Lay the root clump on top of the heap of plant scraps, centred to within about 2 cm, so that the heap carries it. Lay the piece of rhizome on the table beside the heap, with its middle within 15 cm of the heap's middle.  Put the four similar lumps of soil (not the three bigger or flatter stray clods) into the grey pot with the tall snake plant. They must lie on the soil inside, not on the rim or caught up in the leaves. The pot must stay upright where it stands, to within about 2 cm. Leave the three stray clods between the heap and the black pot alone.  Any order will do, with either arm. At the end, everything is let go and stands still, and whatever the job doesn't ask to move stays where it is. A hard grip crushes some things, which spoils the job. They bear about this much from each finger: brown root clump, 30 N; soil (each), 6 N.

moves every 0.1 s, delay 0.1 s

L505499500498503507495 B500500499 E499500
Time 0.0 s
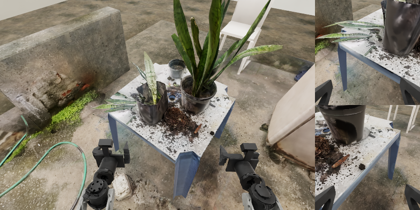C550 R578655323504536593600499496089e568646165 L455654328503533594600498498089e457647169 E500549

L513499500495506515495
L515499500494508519494
L514493502495509518494
L513494502495509518494
L513495501495509518494
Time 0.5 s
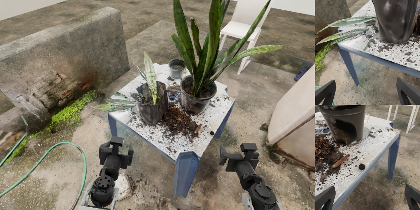C550 R578655323504536593600499496089e568646165 L459654327502542591597523487079e447647171 E500549

L514496501495510518494
L514496501495510517494
L513496502495511517494
L513495502495511517494
L513495502495511518494e464496530
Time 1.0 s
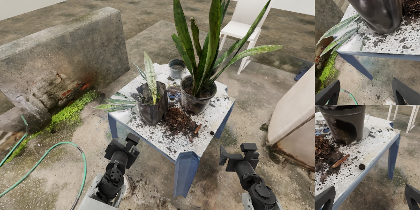C550 R578655323504536593600499496089e568646165 L467652328503552585580550467066e427647183 E500549

L512495503496511518494e467495532
L512496503496511517494
L514497501495512516494
L512497501495511516494
L516498501495512514494
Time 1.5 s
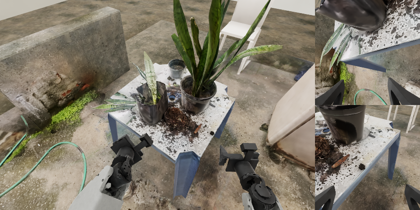C550 R578655323504536593600499496089e568646165 L472650329502560580553567448055e417646196 E500549

L517497502495513514494e487499528
L511497503496512515494e482495532
L510497504497512515494
L512498503496514515494
L510498504496514515494e489495530
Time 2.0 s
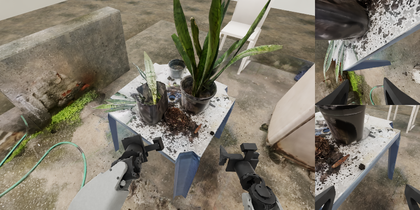C550 R578655323504536593600499496089e568646165 L482650328505569573523570432043e412644209 E500549

L509496506497514515500e502501523
L514499503496514513500
L520506497492515512500
L512500504496515513500e506502521
L508499507497515514500e508502519
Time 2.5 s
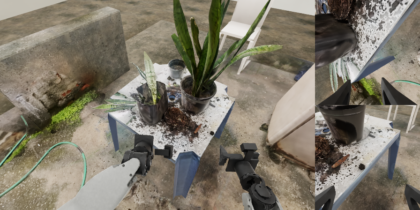C550 R578655323504536593600499496089e568646165 L488649329506575565486566426040e408642223 E500549

L513503503496514512500
L520508496493516511500
L514502503495516512500
L512501505496516512500
L513503504496516511500
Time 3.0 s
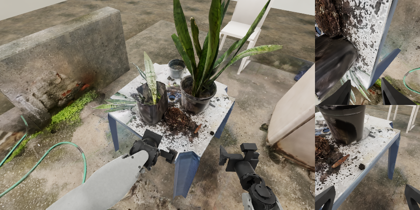C550 R578655323504536593600499496089e568646165 L494650330505581559454554430040e409641233 E500549

L513506501495516511500
L512508501494517511500
L512506503495517511500
L512506503496517510500e498489527
L513507502495517509500e498488527
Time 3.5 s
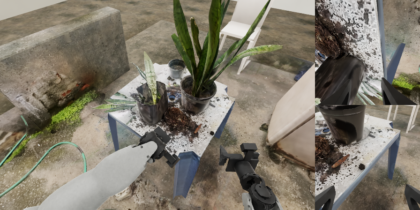C550 R578655323504536593600499496089e568646165 L502653329506587549426537444040e410638245 E500549

L512508502495517509500
L510508504496517510500
L512510503496518509500
L513511502495518508500
L514512500495518508500e501487525
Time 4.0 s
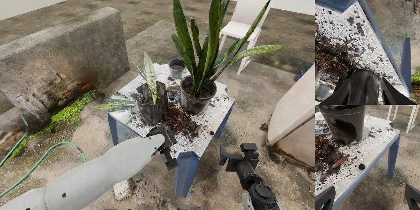C550 R578655323504536593600499496089e568646165 L507658329506591540407520468040e410633256 E500549

L515512500495518508500e502486527
L513510504496518507500
L512511506496518507500
L513514503496518506500
L514514500496516504500e504489519
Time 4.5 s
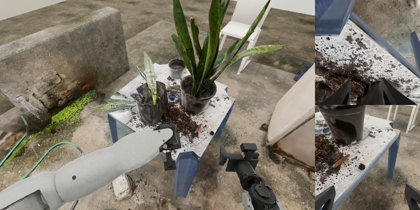C550 R578655323504536593600499496089e568646165 L513664329505595531400505498040e412628265 E500549

L511512499496512503500e502489518
L506508502497509503500
L505506504499507502500
L506508501498507502500
L507509498498507502500e502493511
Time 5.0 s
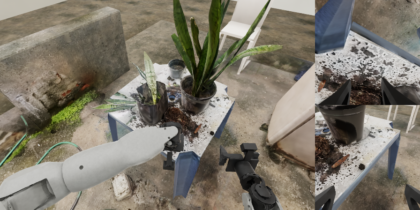C550 R578655323504536593600499496089e568646165 L516668329505596526401501514040e413625271 E500549

L508510497498507501500e501491512
L506506501498506501500
L501503502499503501500
L501502501
L502503498
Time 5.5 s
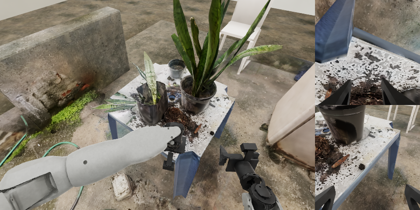C550 R578655323504536593600499496089e568646165 L517671329505597523402500521040e413623274 E500549

L501503498
L502503497
L502503497
L502502498
L501501499
hold
B504502494
B507504488
B511506484
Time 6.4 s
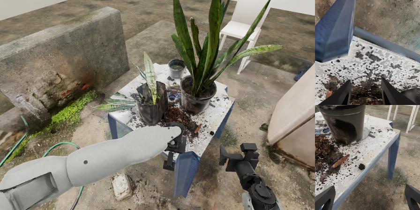C550 R578655323505536593600499495089e567646165 L518670329505597523402500522040e414623276 E500549

B513508482
B514509481
B515509481
B515509481
B515509481
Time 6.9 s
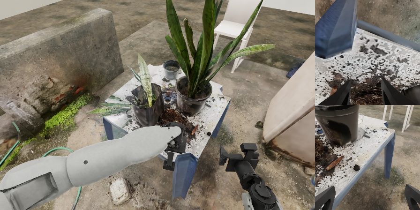C550 R579652325505536593600499495089e568643166 L519667330506597523402500522040e415619276 E500549

B515509481
B514509481
B514509482
B514509481
B514509481
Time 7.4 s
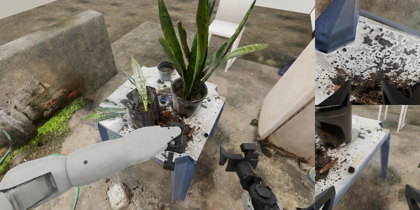C550 R577655322505536593600499495089e565645164 L517670328506597523403500522040e412622275 E500549

B515509481
B515509481
B515509482
B515509482
B514509482
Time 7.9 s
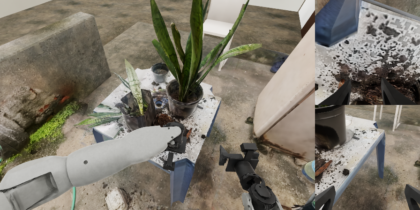C551 R585655319504536593600499496089e575645161 L525670325505597523402500521040e421622270 E500549

B514509481
B514509481
B514509481
B515509481
B515509482
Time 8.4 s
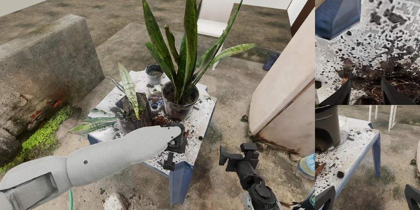C549 R578654321506536593600499494089e565644163 L519669328506597523403500524040e413621275 E500549

B515509482
B515509481
B514509481
B514509481
B514509481
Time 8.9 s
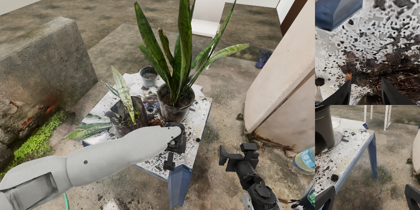C549 R580655323506536593600499494089e567646164 L520670329506597523403500524040e415623277 E500549

B514509482
B514509481
B514509481
B515509481
B515509481
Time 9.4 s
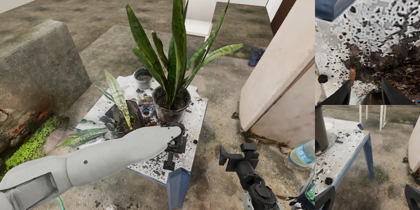C550 R578652323505536593600499494089e566643164 L519667329506597523403500523040e413619275 E500549

B515509481
B514510482
B514510482
B514510482
B514509481
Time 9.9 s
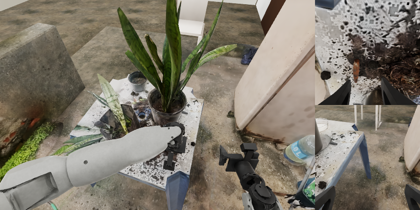C550 R578654321505536593600499495089e566644162 L518669327506597523403500523040e413621273 E500549

B514509481
B514509481
B514509481
B515509481
B515509481
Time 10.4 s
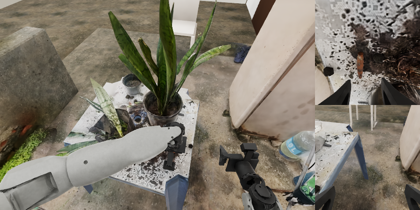C550 R579653324505536593600499495089e568644166 L519668330506597523402500522040e414620276 E500549

B515509481
B511507487
B507505493
hold
hold
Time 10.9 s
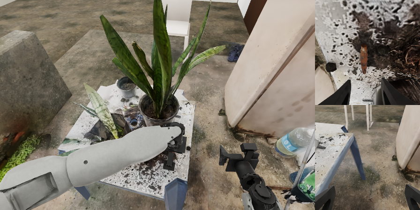C550 R579651327504536593600499496089e569641169 L519666332505597523402500521040e415618277 E500549

hold
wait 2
L503514505
L507527511500501500500
L507532513
L508530508
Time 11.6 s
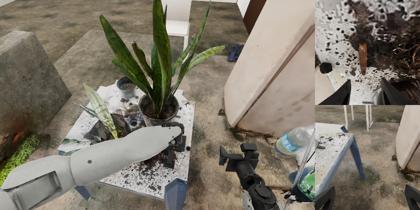C550 R579651327504536593600499496089e569641169 L520673337505597524402500522040e417619278 E500549

L507528506
L504522504e507501504
L502517502499501501500e504499504
L501508502500501501495
L502502503500500500495
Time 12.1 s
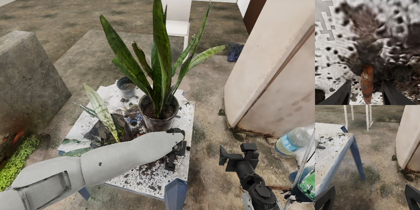C550 R579651327504536593600499496089e569641169 L522683337505597522403500524038e420620278 E500549

L501501502500499500494
L501500502500500500494
L501500501500500500494
L502500501500500499494
L501500500500500499494
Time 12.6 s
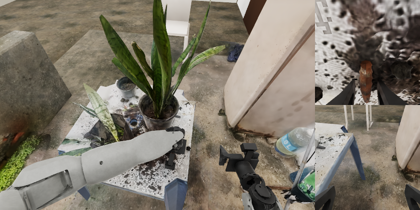C550 R579651327504536593600499496089e569641169 L522683338505597523403500523027e420620278 E500549

L501500500500500500494
L500500500500500500494
L500500500500500500494
L499500500500500500494
L499500500500500500494
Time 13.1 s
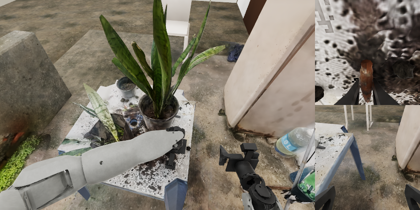C550 R579651327504536593600499496089e569641169 L522683338505597523403500523015e421620278 E500549

L500500500500500500494
L500500500500500500495
L500500500500500500495
L500491500500500500507
L500483500
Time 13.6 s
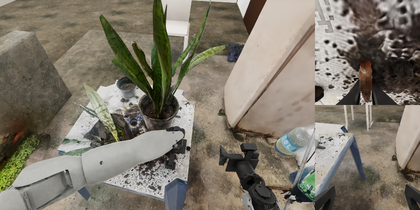C550 R579651327504536593600499496089e569641169 L522683338505597522403500523014e420620279 E500549

L499473501
L501464501
L500474503
L498490503
L497500501
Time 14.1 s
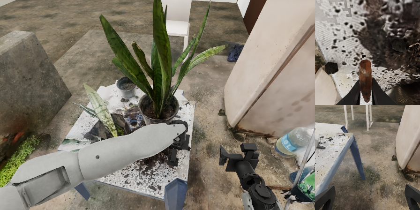C550 R579651327504536593600499496089e569641169 L524670339507597523403502523014e420618281 E500549

L497502499
L498501499
hold
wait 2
L494479498500499499500
L489457496500497498500
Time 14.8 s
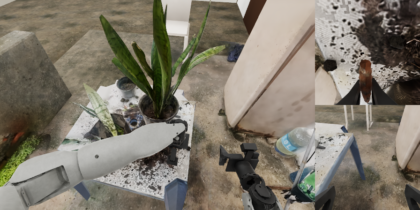C550 R579651327504536593600499496089e569641169 L522671338505597522403500523014e417616281 E500549

L478448494500495496500
L470448498500493494500
L459456498498491494500e456471493
L453463498497490494500e452468489
L450464507497489494500
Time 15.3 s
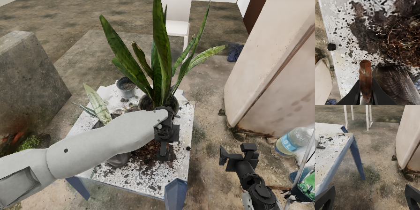C550 R579651327504536593600499496089e569641169 L508648334512598518401510511014e403608278 E500549

L450466510497488493500
L457473514497489494500
L463480515497491495500
L469482516497492495500
L472484518496493495500
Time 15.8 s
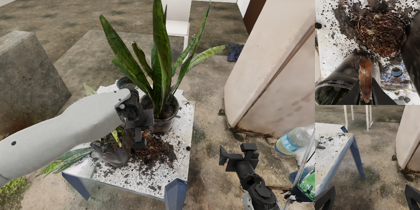C550 R579651327504536593600499496089e569641169 L488634340520597515403521493014e387596271 E500549

L470486521496492496500
L468487524497492496500
L469487526497492496500
L470489527496492496500
L471490527496492496500
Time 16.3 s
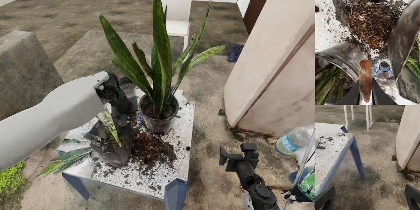C550 R579651327504536593600499496089e569641169 L475630350525596509406527480014e383591270 E500549

L472492528496491497500
L473494529495491497500
L474495530495492497500
L476497532495492498500
L477499533495492499500
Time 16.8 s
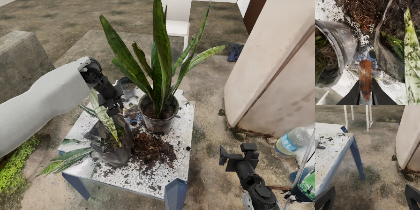C550 R579651327504536593600499496089e569641169 L460628364528596505411528463014e383588272 E500549

L483500533494492498500
L486503533494492500500
L486505534494491501500e517493526
L489505535494491501500e519490528
L491507536493491504500
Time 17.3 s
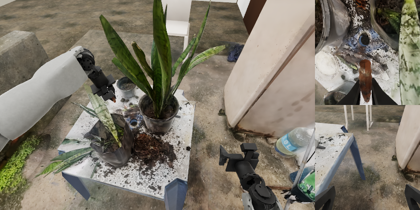C550 R579651327504536593600499496089e569641169 L450633379527596497418522448014e390586281 E500549

L493510537492490506500
L502507531494492504500
L505512528494491506500e529490530
L500521526493488510500e532489530
L501511521496492506500
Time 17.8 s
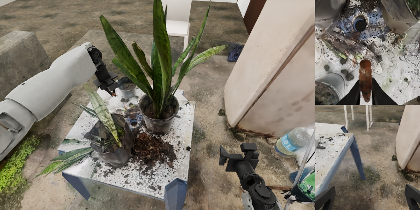C550 R579651327504536593600499496089e569641169 L445643392515598487427502432014e402584294 E500549

L505509516498491505500
L502518512497488508500
L495529507496485511500e518499512
L497533500497485511500e514500509
L499529496499485511500
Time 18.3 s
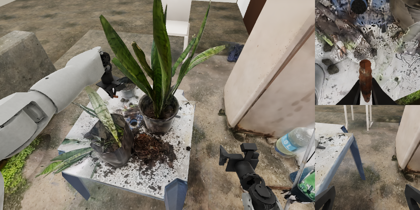C550 R579651327504536593600499496089e569641169 L441654396503598483444487418014e411584300 E500549

L499525495500485511500
L499525491500485511500
L500524489501486511500
L500524487501487512500
L501525485501487513500
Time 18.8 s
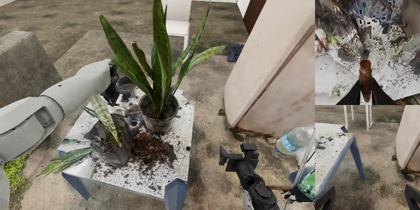C550 R579651327504536593600499496089e569641169 L438665392487598483472480406014e413587300 E500549

L503524485502487513500e503502500
L506523485503488513500e504501501
L507521486504490512500
L508519489504490511500
L508516491503493508500
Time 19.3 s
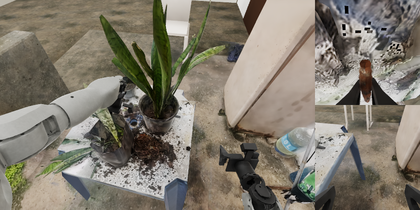C550 R579651327504536593600499496089e569641169 L437677384468593482498480402014e414590299 E500549

L508514493502495506500
L505510495501498503514
L504504498501500501514
L503500501501500500509
L502499502
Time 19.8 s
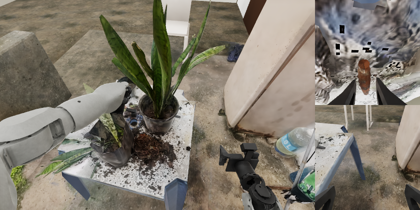C550 R579651327504536593600499496089e569641169 L438682381464591481503481402027e415592299 E500549

L503499502
L502499502
L502488508500503497500
L502477513499505495500
L502472517498508491500
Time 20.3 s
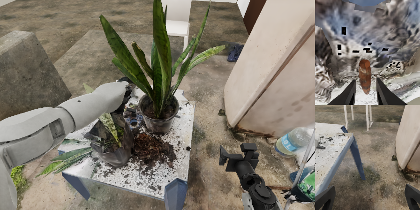C550 R579651327504536593600499496089e569641169 L440680382466592482499480402027e415591299 E500549

L502469521498511488500
L499474519498512488500
L498479515498511489500e494484504
L499482514499511488500e494484504
L499480515500512488500
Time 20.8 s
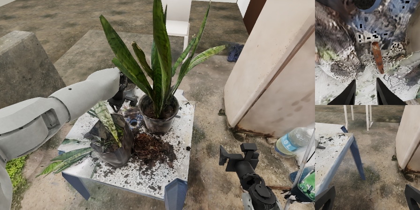C550 R579651327504536593600499496089e569641169 L444668390484597483473479406027e414585301 E500549

L498479515501512488500
L499479514501512488500
L501481512501512488500
L502481510501512489500
L503479509502512489500
